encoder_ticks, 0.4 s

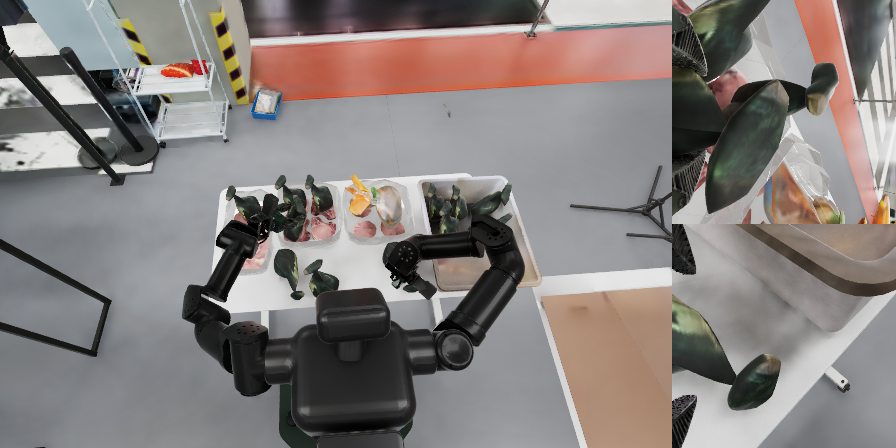R joints 76 -134 -49 -119 53 -45 67, 364 -273 84, 30 -34 -89, -60 66 -46, 95. L joints -40 41 -39 -82 42 31 -25, 634 151 133, 60 -62 -50, -69 -72 7, 64. Camera -132 31 1374, 49 -2 -87, -5 -100 -1
2918,521,1486,696,2651,1536,2809,95,1591,2512,1600,1110,2522,2399,1769,64

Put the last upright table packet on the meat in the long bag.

2918,521,1486,696,2651,1536,2809,95,1591,2512,1597,1111,2519,2399,1768,95
